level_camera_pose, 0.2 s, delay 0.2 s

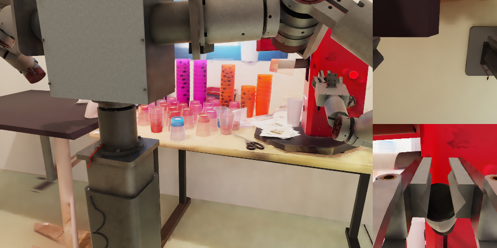R 480 141 1000, 28 -25 93, 96 0 -29, 15. L -503 272 1239, -2 100 -3, 94 1 -34, 82. Camera 456, 0 30 95, 100 1 0
R620535500528475593596500471015 L374568560498600497594501466082

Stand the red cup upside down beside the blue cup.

R620532502528475593595495469025
